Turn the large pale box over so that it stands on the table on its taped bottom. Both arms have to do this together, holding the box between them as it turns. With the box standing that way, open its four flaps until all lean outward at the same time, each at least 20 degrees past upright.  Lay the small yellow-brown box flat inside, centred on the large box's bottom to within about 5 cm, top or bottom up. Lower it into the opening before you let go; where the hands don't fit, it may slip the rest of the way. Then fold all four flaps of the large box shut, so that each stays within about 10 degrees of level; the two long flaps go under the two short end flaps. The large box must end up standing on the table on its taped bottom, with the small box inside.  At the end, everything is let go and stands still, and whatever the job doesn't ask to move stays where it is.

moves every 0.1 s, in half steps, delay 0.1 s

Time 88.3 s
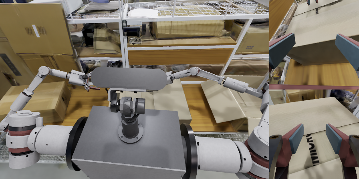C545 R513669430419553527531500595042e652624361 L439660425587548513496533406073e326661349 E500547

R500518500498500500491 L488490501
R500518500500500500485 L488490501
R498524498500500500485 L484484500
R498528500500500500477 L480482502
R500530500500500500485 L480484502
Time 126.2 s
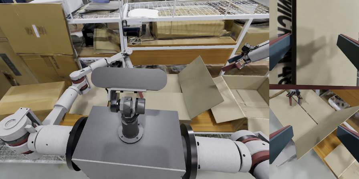C545 R604606391452577543566500575078e678578285 L509687414536574443497440420077e414628404 E500547

L499500486
L499500486
L499490490
L499480494
L499476494
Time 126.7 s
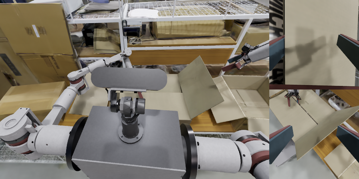C545 R604606391452577543566500575078e678578285 L508686411536574443497440420077e411628404 E500547

L499474494
L501474494
L501474494
L499474494e490478503
L499472494e490478503
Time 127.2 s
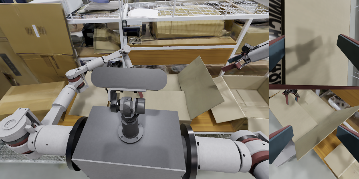C545 R604606391452577543566500575078e678578285 L508679410536574443497440420077e409625405 E500547

L500470496
L500472496
L499472494
L499472494
L500472496
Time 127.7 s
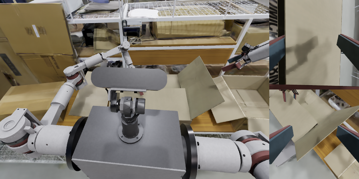C545 R604606391452577543566500575078e678578285 L508672408536574443497440420077e408620405 E500547

L500472496
L500482496
L501482494
L503478490
L503474488
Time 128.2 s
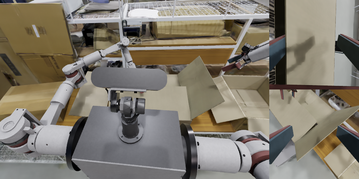C545 R604606391452577543566500575078e678578285 L508666407536574443497440420077e408617406 E500547

L503474488
L503474490
L503474490
L503474488
L503474488
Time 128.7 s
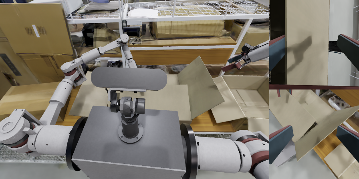C545 R604606391452577543566500575078e678578285 L509659404536574443497440420077e407614406 E500547

L501484492
L503486490
L505480485
L504478483
L504478483
